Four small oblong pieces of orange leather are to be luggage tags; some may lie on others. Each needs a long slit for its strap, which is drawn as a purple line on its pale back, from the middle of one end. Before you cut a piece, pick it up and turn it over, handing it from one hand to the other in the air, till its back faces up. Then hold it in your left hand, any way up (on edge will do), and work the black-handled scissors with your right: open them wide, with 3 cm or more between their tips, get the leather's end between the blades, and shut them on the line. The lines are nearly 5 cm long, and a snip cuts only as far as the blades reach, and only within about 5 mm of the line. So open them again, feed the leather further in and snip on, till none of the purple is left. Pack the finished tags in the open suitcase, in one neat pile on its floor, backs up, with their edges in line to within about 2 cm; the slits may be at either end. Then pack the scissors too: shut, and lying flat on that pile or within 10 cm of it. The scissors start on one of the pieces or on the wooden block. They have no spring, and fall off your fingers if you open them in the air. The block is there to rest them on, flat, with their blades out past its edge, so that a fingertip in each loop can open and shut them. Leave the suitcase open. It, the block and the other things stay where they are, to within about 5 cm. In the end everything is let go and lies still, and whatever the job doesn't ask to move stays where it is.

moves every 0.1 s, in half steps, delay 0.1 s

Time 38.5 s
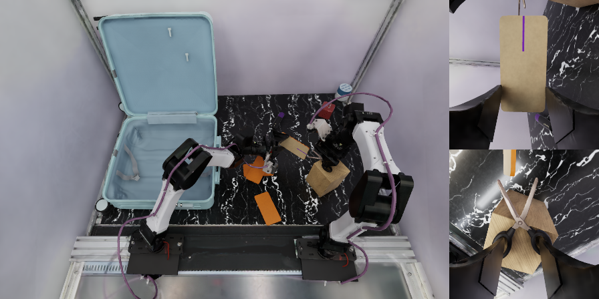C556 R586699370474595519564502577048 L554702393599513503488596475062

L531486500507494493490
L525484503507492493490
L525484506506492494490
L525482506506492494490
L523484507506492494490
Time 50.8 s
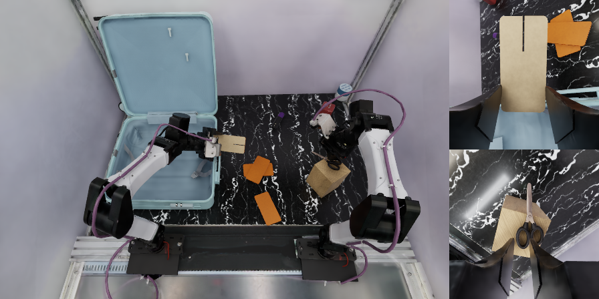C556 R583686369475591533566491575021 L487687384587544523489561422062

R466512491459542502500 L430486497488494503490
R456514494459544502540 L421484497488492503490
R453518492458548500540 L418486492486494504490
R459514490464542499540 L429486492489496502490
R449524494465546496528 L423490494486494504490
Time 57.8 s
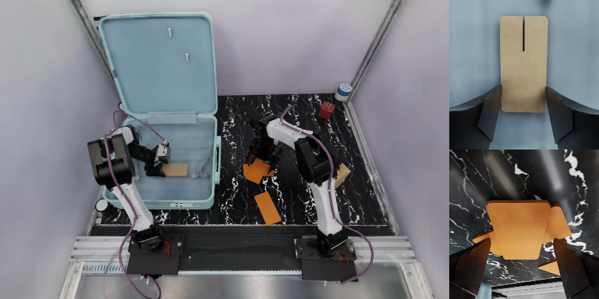C556 R528734383500600498589499454086 L428728381570571498499498400062

R501528502493498497500
R500500500500500500500
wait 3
R500502500500500500460
R500502500500500500460
R502502499500500500460
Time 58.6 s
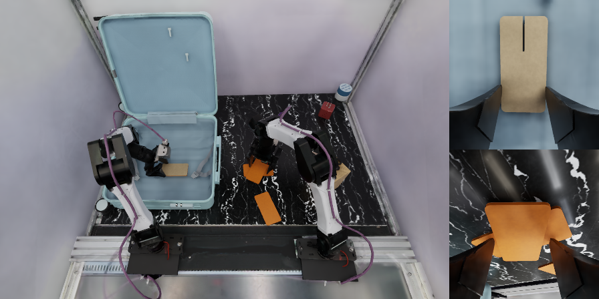C556 R527734383500600497589499454069 L428728381570571498499498400062

R502502499499500498460
R502502499499500498460
R502502499499500498460
hold
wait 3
R502470499501500502490 L500500500500500500527
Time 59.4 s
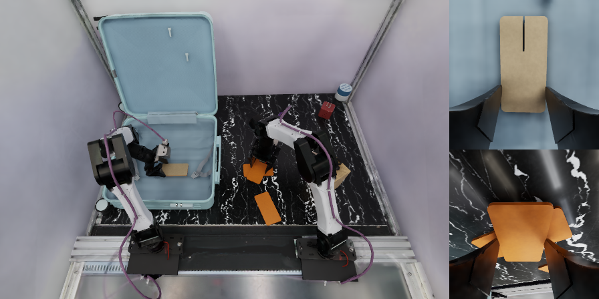C556 R527734383500600497589499454062 L428728381570571498499498400062

R500440500502500503490 L500498500500500500527
R500436500 L500500500500500500526
R497418502509500515490
R487406513521500530490
R483406515528500537490 L506470499497498499500
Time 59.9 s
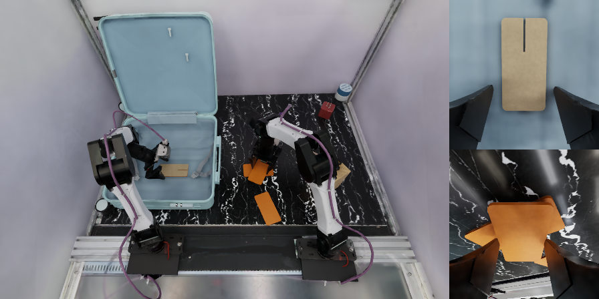C556 R528731380501600494589497454062 L428728381570571498499498400087

R483416515527500540490 L512440497493496497500
R483436522525500536490 L517420497492496495500
R478446525526500538490 L535414492481488488500
R477446524528500541490 L556416484470482481500
R474436523530500545490 L573418478462476477500
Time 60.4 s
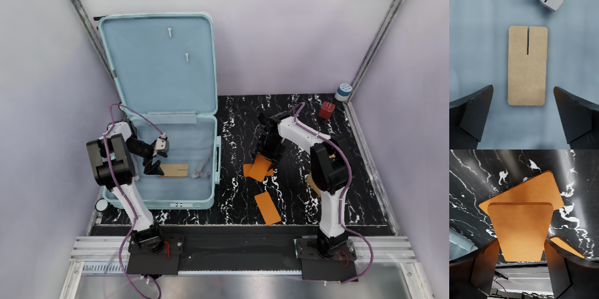C556 R528721379487599502588512453062 L428722382571570497501496400087

R473422529535500549490 L580422476455474474500
R472418534536498551490 L580424476454472472500
R471420532537498552490 L578422482454470472500
R471422530536498551490 L578424482453468473500
R471422530536498551490 L578424485453468473500
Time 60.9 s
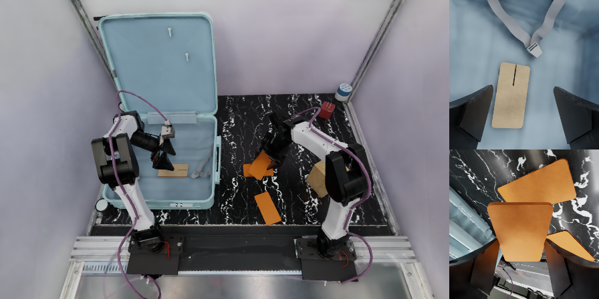C556 R527713378465593513581536454062 L441710380582557492512470405087

R469418529537496552490 L578424485453468473500
R467414530538498554490 L577420488454470472500
R469414529540498553490 L578418489456470471500
R467410527540498553490 L579416491459470471500
R466408528540498553490 L579416491459468471500
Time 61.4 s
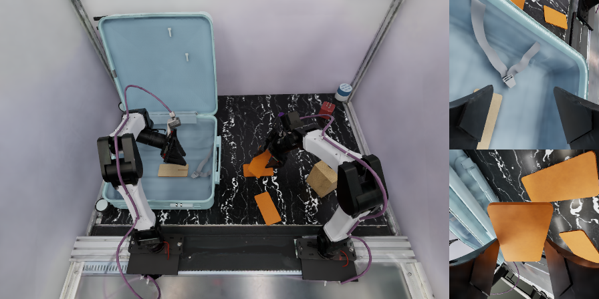C556 R525706377447581523570558459062 L454700378590542492520441422087

R466404528538498554490 L578420494462468472500
R467404527538498554490 L580430493460468470500
R470402523538498554490 L581436497460470470500
R469400522541498555490 L581440502462470469500
R468396517541498555490 L581438509464470468500
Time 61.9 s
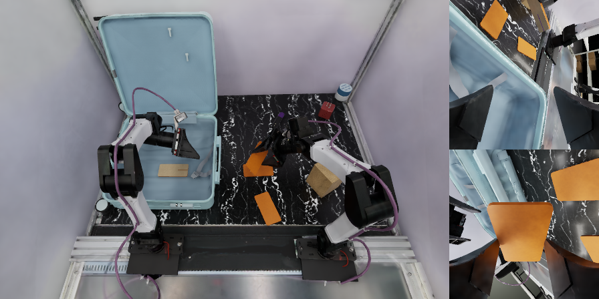C556 R523700377432566532556575465062 L467691375595530498524422443087

R467394516543498554490 L582436515467470469500
R469390515543498554490 L589434518466468467500
R468390513545498554490 L598430514463468464500
R468388508545496554490 L608424511462466462500
R467390504546496551490 L610420507462462462500
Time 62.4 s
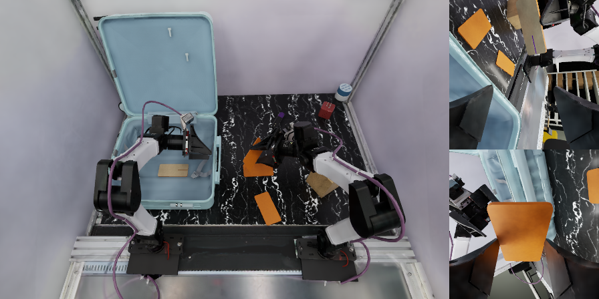C556 R519693377420543541535590473062 L479688374598519506520407469087

R471390502544496548490 L607418509465460463500
R471392499542494542490 L598416510471458464500
R476400496537492533490 L573418516483462468500
R481408495537492529490 L550420521491466470500
R484420493533492527490 L528426530501468476500
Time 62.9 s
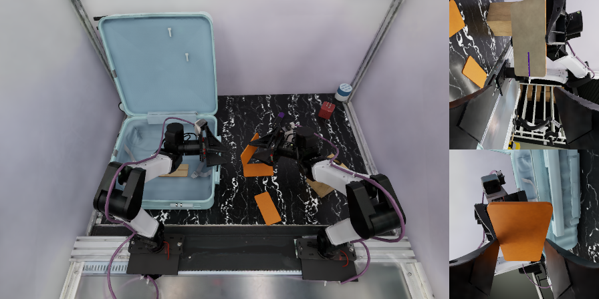C556 R516685379415524547517597482062 L495684371598512513513401496087

R484430489529494524490 L519440526503472479500
R485436488528492523490 L519454516504476483500
R485440488527494521490 L520458509505480485500
R488442491526494519490 L517460508506480487500
R488446491526494519490 L517462508506482487500
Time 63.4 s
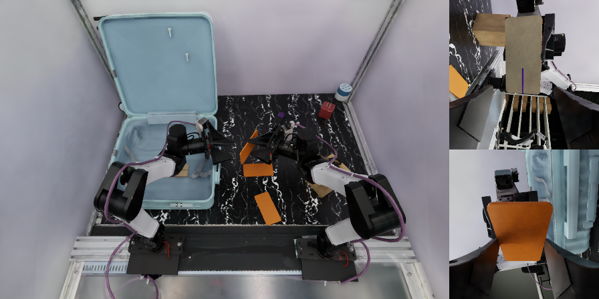C556 R514681378413514548509599487062 L499680374597507522506400505087

R489448493525494517490 L512464509509482488500
R491456494523496514490 L507464507513484490500
R492462495519496512490 L503468508515486491500
R494464494518496510490 L500468507516488492500
R495466496517496508490 L499468506516488492500
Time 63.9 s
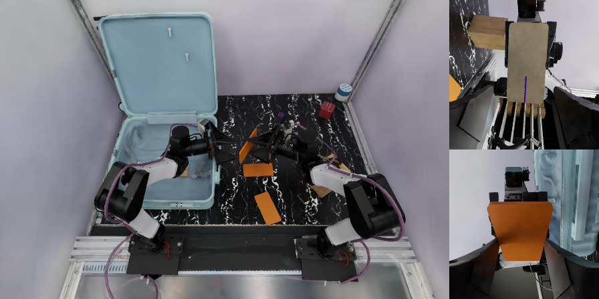C556 R513678377413509548505599491062 L502679374597506525504401510087

R495468496517496508490 L498468504518490491500
R495470496517496508490 L499470503516492492500
R495474496516496507490 L499474503515494493500
R498480497512496504490 L499482503511496495500
R498484497509498504490 L498490501505498497500
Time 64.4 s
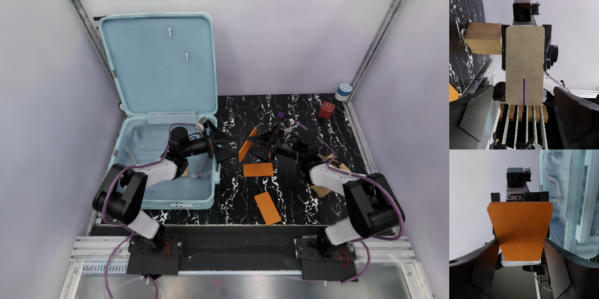C556 R513676377412504547502600495062 L501676375596502529501400504087

R499490498
R500494500
hold
L500504500
R501504502 L500504500
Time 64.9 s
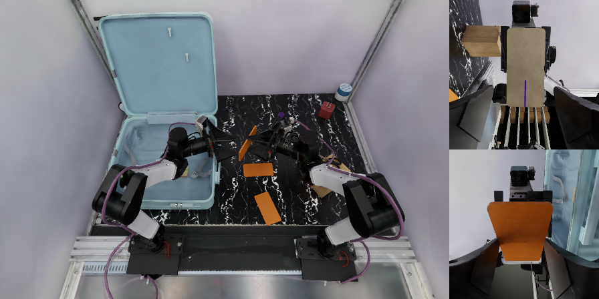C556 R512674377412501547501600499062 L501674375595500530500400502087

R501504502 L500504500
R501504502 L500504500
L500504500
R501504502 L500504500
R501504502 L500504500
L500504500
hold
L500504500
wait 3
R500502500538500478490 L502500499
R500502500577500457490 L502498496
R500500500615500438490 L502498496
R500486500640498430490 L501496494
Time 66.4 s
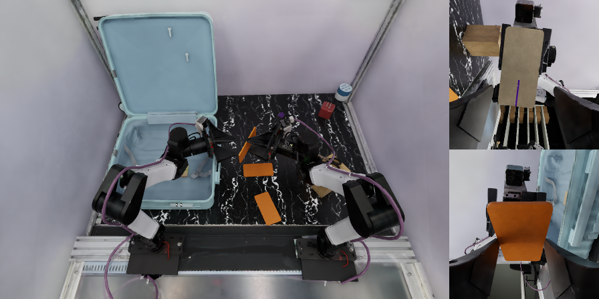C556 R513677377412504547511599512062 L501675375595501530500400503087

R498468501654496426490 L501496494
R500460507663496425490 L501494494
R501460513665498424490 L502492496
R503462517665500424490 L502492496
R504464518665502424490 L501492497
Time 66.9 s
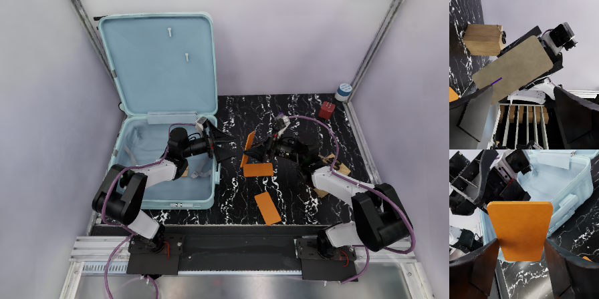C556 R512679374410506544541549577062 L501675375595502530501400504087

R507464519665502424490 L501492497
R509470518665504424490 L499494498
R511478514662504423490
R513482513659504422490
R511470514663504425490
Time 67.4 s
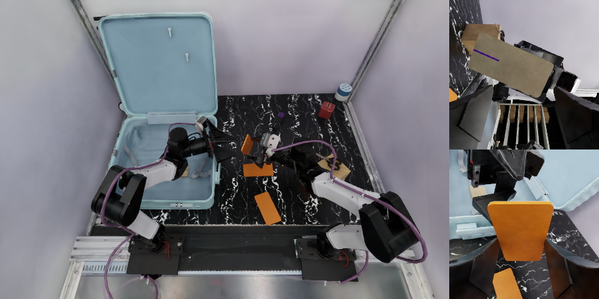C556 R511679374410506544536454581062 L501674374595501530500400503087

R511458514667502427490
R509450511669500428490
R503448505628502449490
R496452498587502470490
R491460494551504487490
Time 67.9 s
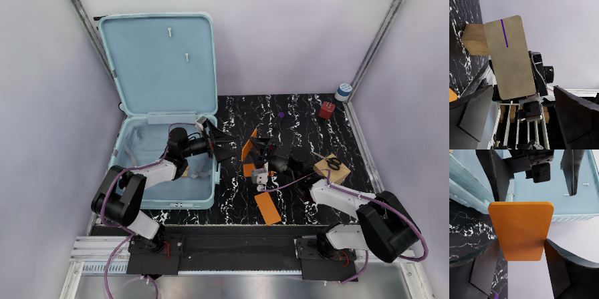C556 R512679375411507545502402520062 L501674374595501530500400503087

R492464491533504496490
R495470492522506501490
R498472497515506502490
R502470499514506503490
R504468502514504503490
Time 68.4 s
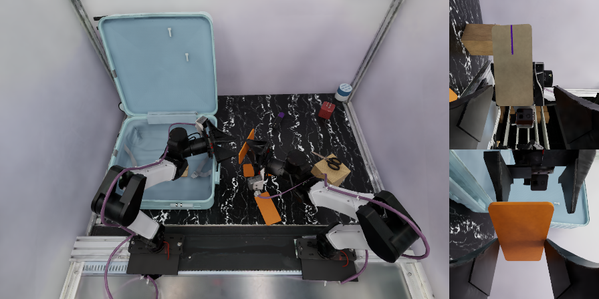C556 R509679373411507545496400508062 L501674374595501530500400503087

R506468501512504504490
R503468501512504504490
R503468501512504504490
R503468501512502504490
R502472499510502505490
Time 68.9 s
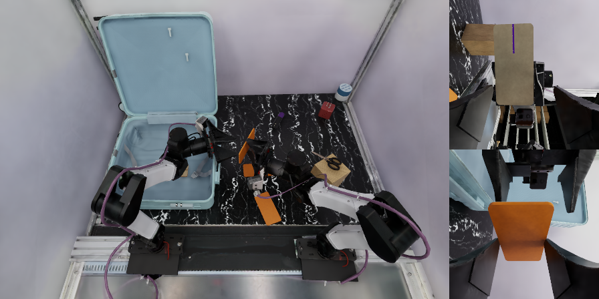C556 R510678373412507546496400506062 L501674374595501530500400503087

R503478501508500505490
R501488502
hold
hold
hold
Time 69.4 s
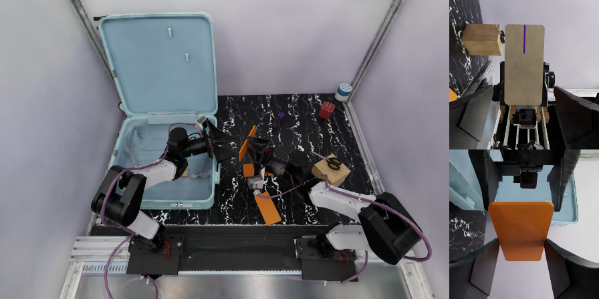C556 R510674373412502547498400501062 L501674374595501530500400503087

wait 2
L511502495
L520502490
L524500490
L523502491
L518502496
L517502497
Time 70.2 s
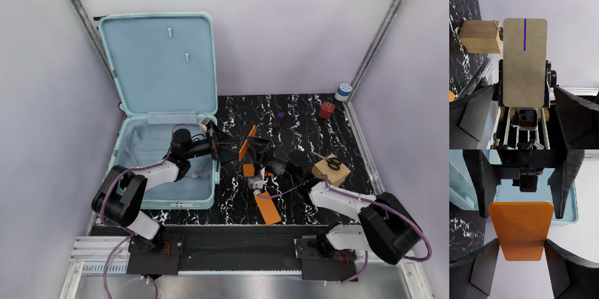C556 R510674373412502547498400501062 L505674372596501528500400503087

L517500497
L514502496
L509502499
L506502501
L502502503
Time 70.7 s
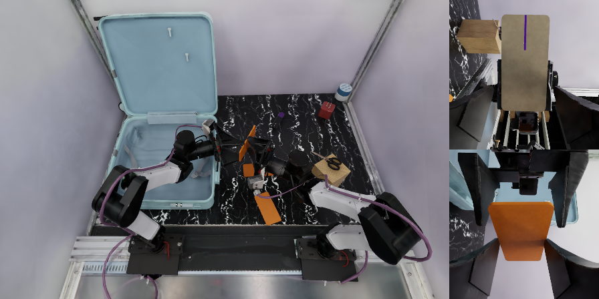C556 R510674373412502547498400501062 L508674371596501529500400503087

L502502503
L501502502500498500460
L501502502500498500460
L501502502500500500460
L501502502500500500460
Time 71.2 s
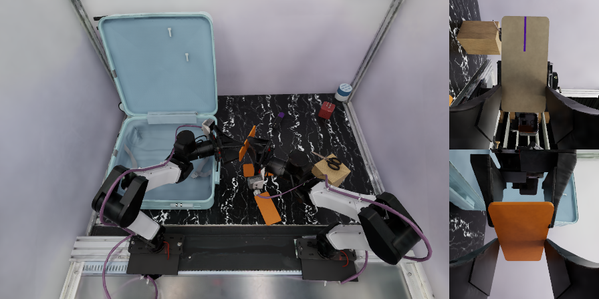C556 R510674373412502547498400501062 L508674371596501529500400503062

L501502502500500500460
L501502502500500500460
hold
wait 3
R500500500500500500526
R500500500500500500526
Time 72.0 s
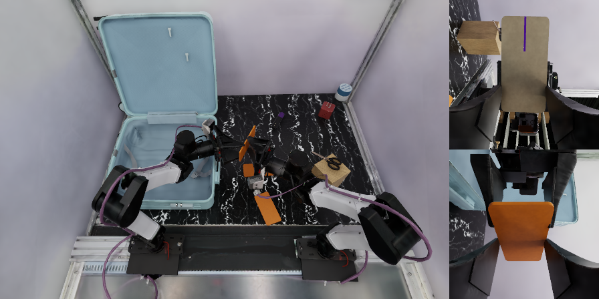C556 R510674373412502547498400501062 L508674371596501529500400503062

R500500500500500500525
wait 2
L501496497
L501496497
R528500488497502499500 L501496497
R555498475494504499500
R581500464490506499500
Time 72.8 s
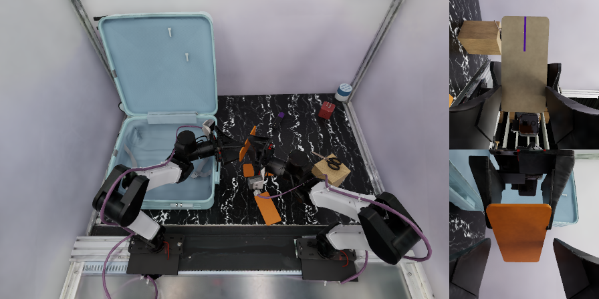C556 R510675373412502547498400501086 L508675371596502529501400503062

R569512464490504499500
R564536474471510495500
R562556485453516492500
R574562494438526491500 L498498501514506510490
R582548496436532495500 L495500503526512519490
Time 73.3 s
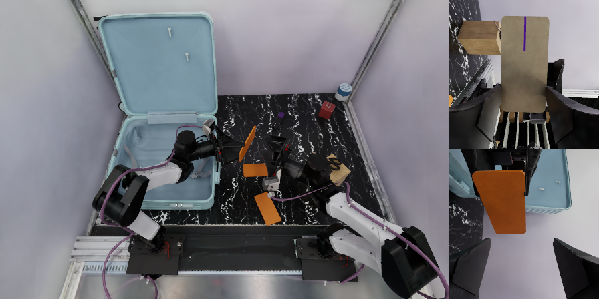C556 R524669369415502553501400505086 L508675371596502529501400503062

R580540500436534495500 L494500506537518529490
R582544503433536494500 L494492506543522532490
R584550502430538494500 L490494504545524535490
R584552499430538494500 L487502498545526538490
R586550494431538496500 L485506495543526539490
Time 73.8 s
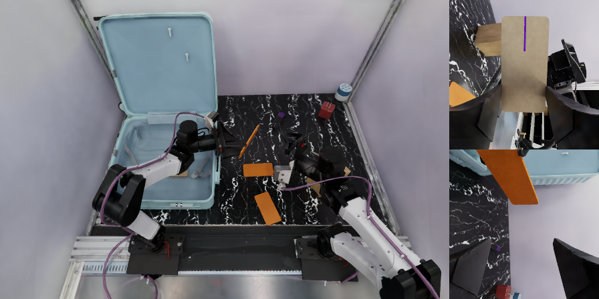C556 R537669370426520564504406533086 L509675373597511523515403483062

R585550489434538496500 L482508494543528539490
R584554488432536497460 L481510493543528539490
R580556485432536497460 L481512493542528537490
R579554484432536497460 L481516493540528538490
R577552480435534498472 L481520493537528541490
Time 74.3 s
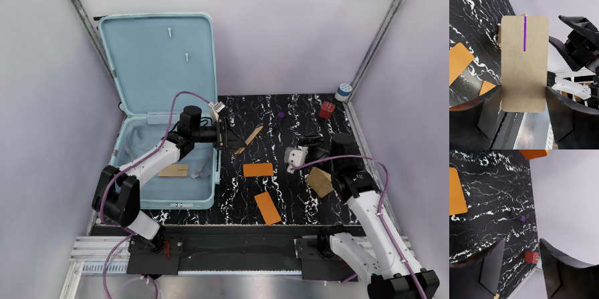C556 R553670371441541570514420559046 L508673374595526516530417454062

R578556478435534498477 L483526496535526542490
R577552473436534500488 L482528497536526543490
R575552472436534500500 L484530493536526543490
R572552472436534500500 L484528493536526543490
R573552469438534499500 L482526494536526543490
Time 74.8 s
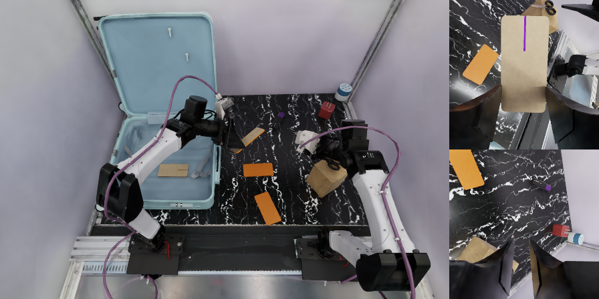C556 R567675373455563564528442577021 L506674376590542513538439430062

R572550467438534499500 L482524497538526542490
R571550463438534499500 L480522498538524542490
R569548464439534500500 L480522498537524541490
R563552461441534499500 L478518499535524542490
R556550461443532500500 L479516501533522538490
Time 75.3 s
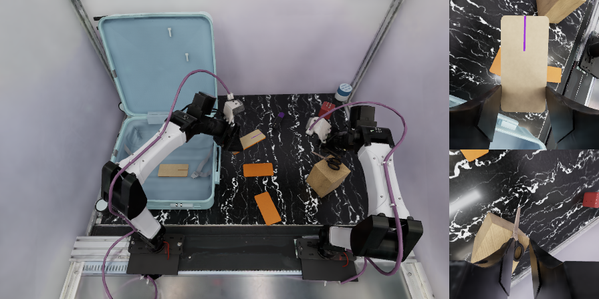C556 R579681374466579551543465583021 L505675376582556514539465415062

R541542460452526499500 L482514502526518534490
R531538462462520500500 L483514499520516528490
R522534463469516500500 L485512498514512522490
R518530465474512500500 L487510498512512519490
R515530467477512500500 L489506497509510515490
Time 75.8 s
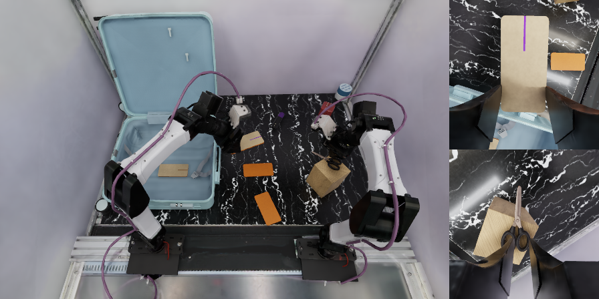C556 R587688372473589536555483582021 L503677377572567518534489407062

R513528471477510500500 L493502497507510512490
R513528471478510499500 L493502497507508512490
R511528472478508499500 L495502496506508510490
R513528471479508501500 L495502496505508511490
R508522471482506502500 L497500495503506508490
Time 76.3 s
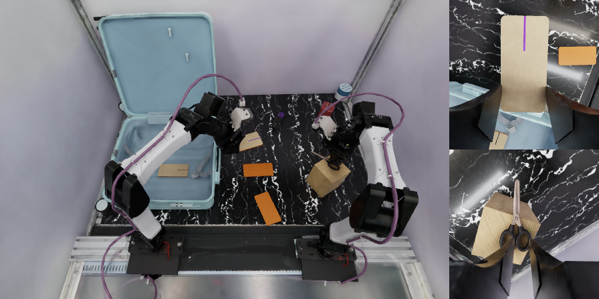C556 R589691372475591532558488580021 L503678378569570520531497405062

R505518471484506501500 L495498496500506507490
R503514470485504502500 L497500495499504506490
R501514471485504502500 L497500495498504504490
R501514471487502501500 L499500494
R500514469487502501500 L499502494
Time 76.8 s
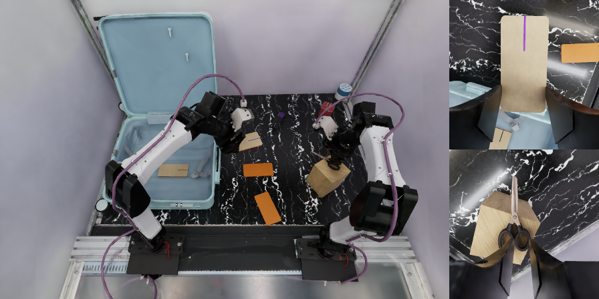C556 R590692372476592531560489579021 L502677378567571520529500404062

R499512472487502501500 L500502496
R500512477488502500500
R498510482491502501500
R498508489
R499506494
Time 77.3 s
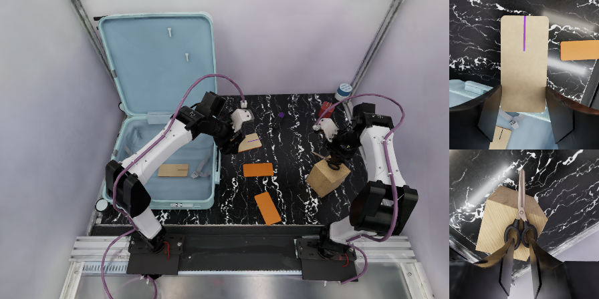C556 R590693369476593527561493579021 L502678377566572519529499404062

R499504498
hold
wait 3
R504504502498500501500
R509508504497502502500
R511510503
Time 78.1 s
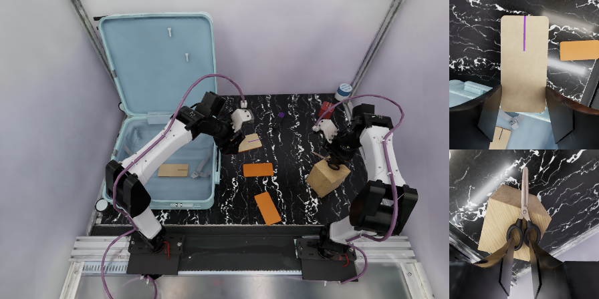C556 R590694368476594525561495579021 L502678377567572519529499404062

R508512505497502502500
R502510503497500502500
R499512506497498502500
R499516506495498503500
R499516506495498503500
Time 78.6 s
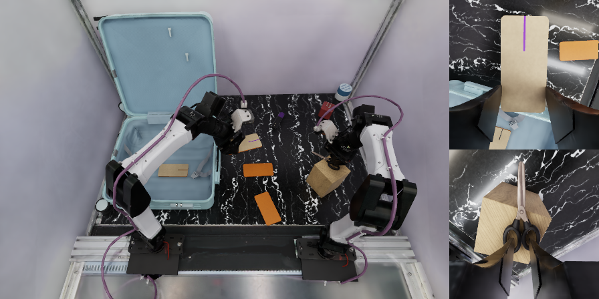C556 R592697368475594521563499578021 L502678377567572519528499404062

R499516506495498503500
R499514506495498503500
R498514504495498503500
R500500500500500500500
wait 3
R500500500500500500479
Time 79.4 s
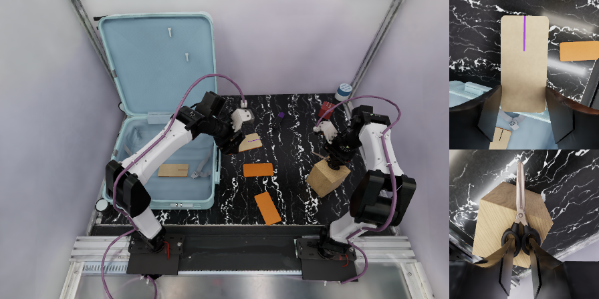C556 R592699368474595519563502578021 L502678377567572519528499404062

R500500500500500500479
R500500500500500500486
R500500500500500500486
R500500500500500500486
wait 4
R491492501 L516508511512508497490
R479482501 L534516524526516493490
R466484502501498502490 L548522536540524489490
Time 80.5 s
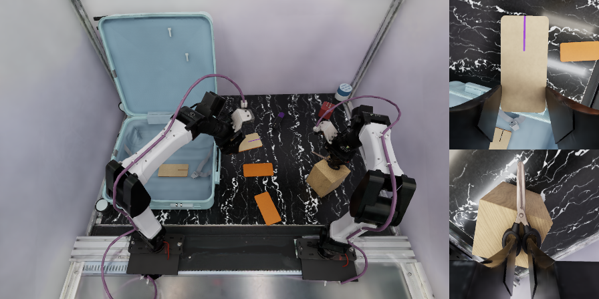C556 R592699368474595519563501578015 L503678378567571519528500404062

R454486502 L558520544549528488490
R455496504 L563510553556530484490
R466504502505498504490 L566502558559530482490
R482500502505500504490 L567506559561530481490
R482496502505498504490 L569510558559530482490
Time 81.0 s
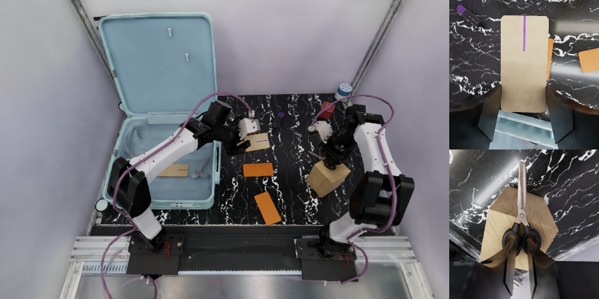C556 R588699369476595518563501577015 L511685383575562524514522403062

R482496502503498505535 L569512558560530484490
R482496502503498505535 L571508557560532484490
R482496502503496505532 L570504556561532481490
R487496506504496502500 L569502554561532481490
R488496507504496502500 L569502551561532481490
